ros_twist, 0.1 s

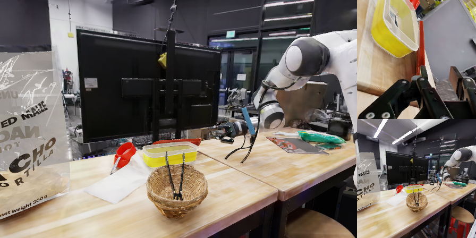R 636 -92 109, 52 83 -20, 61 -20 77, 36. Camera -32 604 345, 79 -58 -18, -59 -81 4

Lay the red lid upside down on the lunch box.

twist: {linear: {x: 0.006, y: 0.010, z: -0.027}, angular: {x: 0.08, y: 0.00, z: -0.01}}
gripper: {position: 0.036}
